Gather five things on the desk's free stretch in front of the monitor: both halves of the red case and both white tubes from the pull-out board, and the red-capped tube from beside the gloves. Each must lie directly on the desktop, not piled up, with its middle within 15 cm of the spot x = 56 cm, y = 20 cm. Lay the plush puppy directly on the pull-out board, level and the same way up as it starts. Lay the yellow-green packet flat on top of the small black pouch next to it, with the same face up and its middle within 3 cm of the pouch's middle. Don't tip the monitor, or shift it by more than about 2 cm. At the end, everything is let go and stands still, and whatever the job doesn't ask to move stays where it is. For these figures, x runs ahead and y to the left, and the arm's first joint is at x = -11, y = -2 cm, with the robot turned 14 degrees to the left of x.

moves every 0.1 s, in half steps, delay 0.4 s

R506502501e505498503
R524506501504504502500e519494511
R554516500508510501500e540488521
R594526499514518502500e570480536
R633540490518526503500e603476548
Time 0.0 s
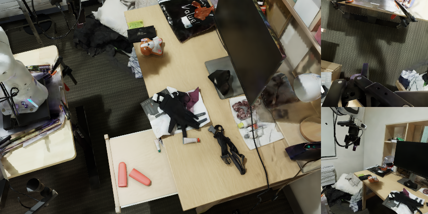C563 R408700446479597494451494587087e318616395

R668556476522532505500e636476555
R696576453524538504500e665482555
R718598423522544502500e691494549
R732622386520550499500e709512537
R669594413513536500500e660514523
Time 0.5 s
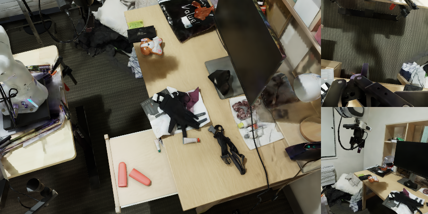C563 R420704445479598502459490591087e325614398

R668610383509538498500e667530510
R669628346506544495500e671548496
R632598376505532493500e630542493
R630628326502538493500e646560477
R620654285498544491500e654578461
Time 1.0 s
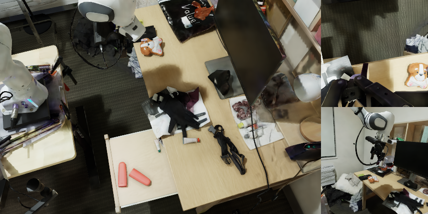C563 R452720429482597517484480597087e352613404

R592618334497534493500e617564467
R575644293493536495500e626584453
R557660264488538494500e623600439
R545622320489528493500e592580452
R521638293488530494500e592596439
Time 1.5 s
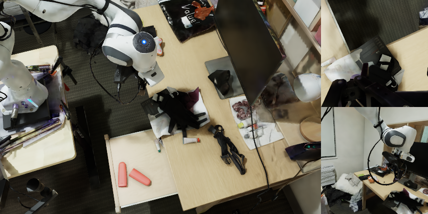C563 R477745395492597521512480597087e378622401

R501646281483530495500e585604434
R480652262481532495500e579616426
R482614325485522497500e557590444
R472606340486518498500e549588446
R472590363486516498500e536580453
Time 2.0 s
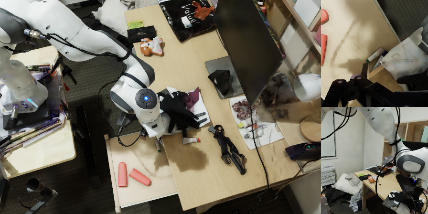C563 R482772356498599515534487593087e397636391

R473578378487512497500e529570459
R478558405490508498500e521556468
R494536441493504498500e512536480
R507514471
R515502490
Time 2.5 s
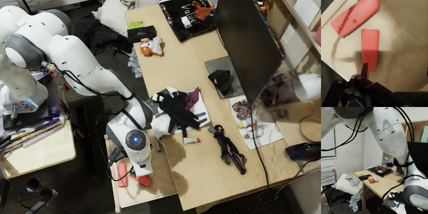C563 R474792324499600505548496588087e406651381

R513496494
R512496496
R507498497
R506500498
R504500499
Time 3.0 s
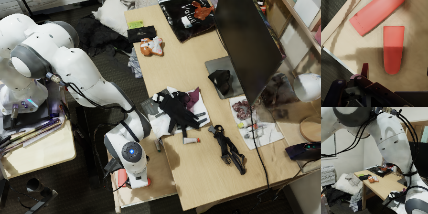C563 R470800313499600501551500586087e409658377

hold
hold
hold
hold
hold
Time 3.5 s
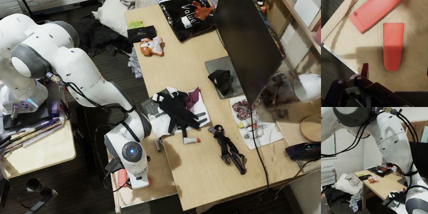C563 R471799312500600500551500586087e409658377

hold
hold
R497526503500500500476
R497550505500502500476
R496570508500502500479
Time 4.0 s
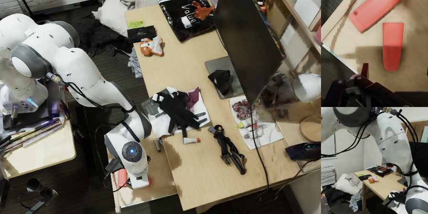C563 R471799312500600500551500586087e409658377

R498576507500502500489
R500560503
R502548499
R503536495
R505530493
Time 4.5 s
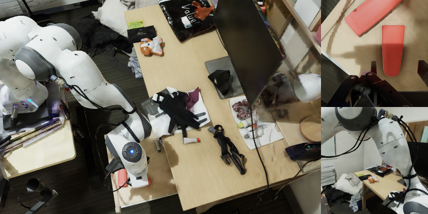C563 R471805314500600500552500586064e410661377

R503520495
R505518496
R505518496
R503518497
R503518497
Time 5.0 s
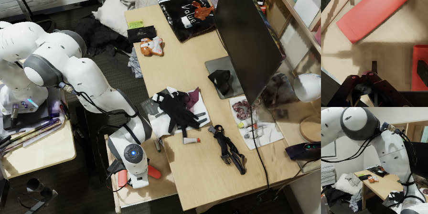C563 R470814314499600499552501586063e413668376

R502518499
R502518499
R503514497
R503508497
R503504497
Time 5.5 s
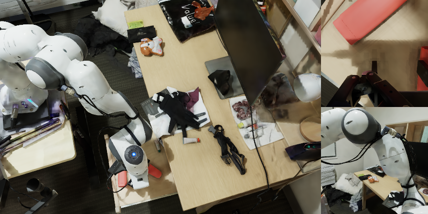C563 R470817314499600499552501586063e413670375

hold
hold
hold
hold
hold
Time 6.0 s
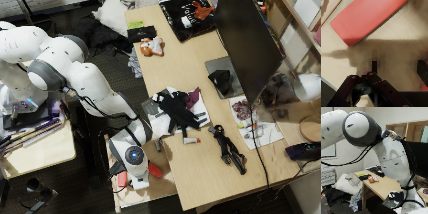C563 R470820314499600499552501586063e414672375

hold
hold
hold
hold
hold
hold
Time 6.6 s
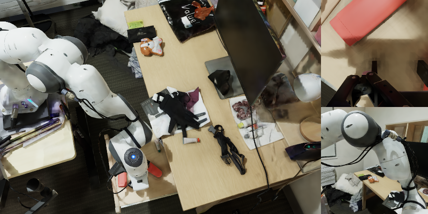C563 R471820314500600501552499585063e413672373

hold
R500466500
R501436502
R521428519500504500500
R537432540501508502500
R528450547501508504500
R531474555501512507500
R531490552501514507500
R524498540501514507500
R517512525501512507500
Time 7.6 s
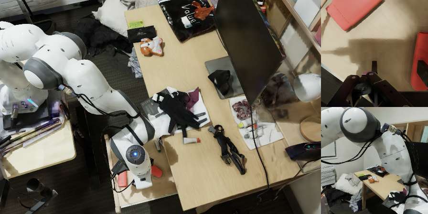C563 R477812315504600500552498585063e413669375

R510526512498510507500
R504536505498508507500
R501532502498508507500
R502530499498508507500
R502526499498506504500
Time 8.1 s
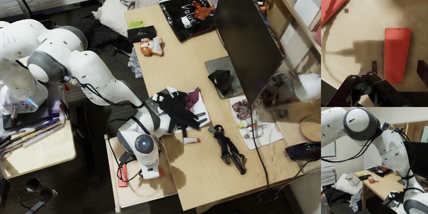C563 R484810324504600501556497583063e414668380

R502524499498506504500
R502524499498506504500
R502520499498506504500
R502520499498506504500
R502520499500506503500
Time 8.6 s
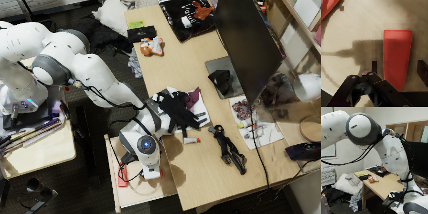C563 R484815324502600501557498582063e415672380

R502516499500506503500
R502512499500506503500
R502508499498506501500
R502506499498506501500
R500506500498506501500
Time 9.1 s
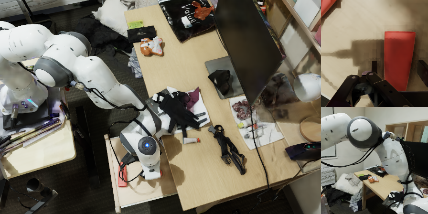C563 R484818324501600501556498583063e416674380

R500506500498506501500
R500506500498506501500
R502504499
hold
hold
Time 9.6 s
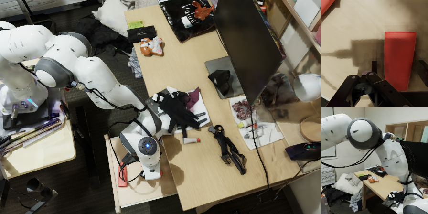C563 R484819324501600501557498582063e416675380

hold
hold
hold
hold
hold
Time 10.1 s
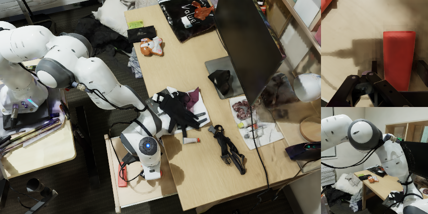C563 R484820324501600501559499581063e417676380

hold
R497500503501500502462
R497500503501500502462
R497500503501500502465
R498500501501500502475
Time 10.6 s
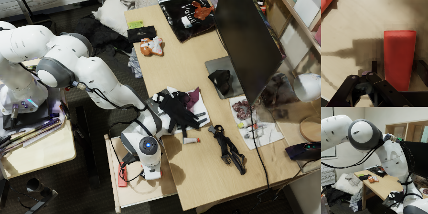C563 R484819324501600500559499581063e417676380

R498498501501500502484
R498500501500500500486
R498500501500500500486
R500500500500500500486
hold
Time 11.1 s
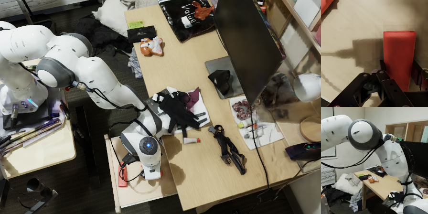C563 R484820324501600500559499581040e417676380

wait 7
R500468500
R500436500
R500392503
R497354505
R489330512
R483320517
R481328541504496502490
R482340561504492502490
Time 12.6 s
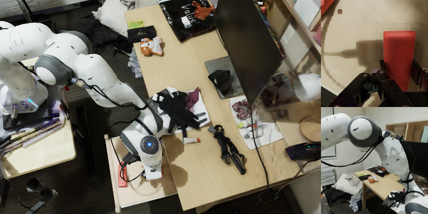C563 R486813322501600499559500581040e416672382

R488382584503486500490
R492420599501482502490
R494450605501480502490
R490472577500486503490
R495482573501486502490
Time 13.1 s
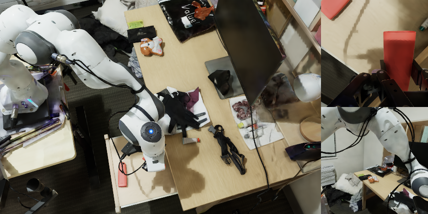C563 R489784325501600500557499582040e410654387

R499486575500484500490
R505488583500482500490
R505486570499484498490
R507486576500484497490
R510486579500482497490
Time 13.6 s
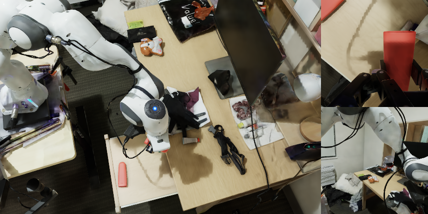C563 R491777341500600501549499587040e406646395

R513486587500480497490
R510486569499484496490
R511486571499484496490
R512488575499482496490
R515488586499480496490
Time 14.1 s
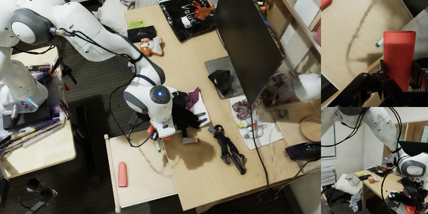C563 R494777356499600501540500592040e406645400

R511488568499484496490
R514486571499484496490
R516486574499482496490
R521486583501480494490
R518486567501484494490
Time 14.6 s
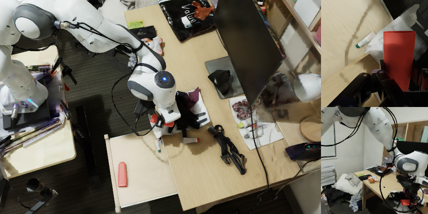C563 R497777370498600501530500596040e406645405

R522486569501484494490
R524486571499484496490
R528488583499480496490
R523490566499484496490
R525492570500484497490
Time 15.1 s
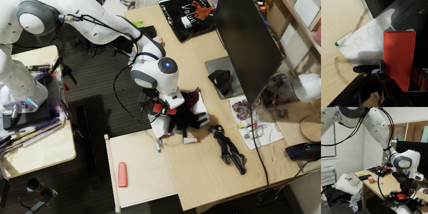C563 R500777385498600501520499598040e406645409

R526494571500482497490
R531496580499480498490
R526498564499484498490
R527500568499484498490
R529502571499482498490
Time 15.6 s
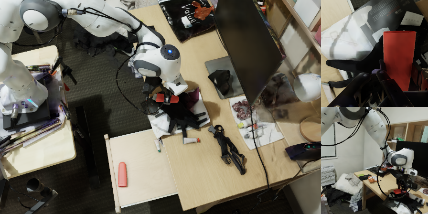C563 R503776399500600501510499599040e405645413

R532502582500480500490
R527502566500484500490
R530502569500484500490
R531502570499482498490
R534502581499480498490
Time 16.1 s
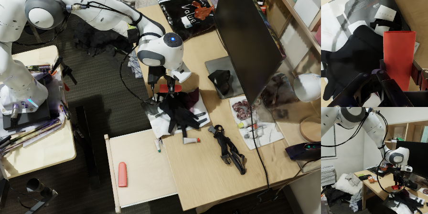C563 R507776411500600501501499600040e406646417

R529502564499484498490
R530508569500484500490
R532514572500482500490
R533518576500482500490
R533534576499482498490
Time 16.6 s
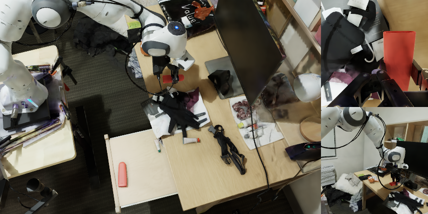C563 R511776427500600501489499599040e407650422

R533550573499482498490
R529548556499484498490
R528560541499488498490
R527562530499490498490
R523552520499492498490
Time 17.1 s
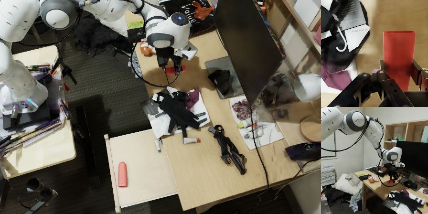C563 R514778440500600501481499598040e409655426

R521548514500494497490
R519542511500494497490
R519536508
R519526508502496496490
R518522506502496496490
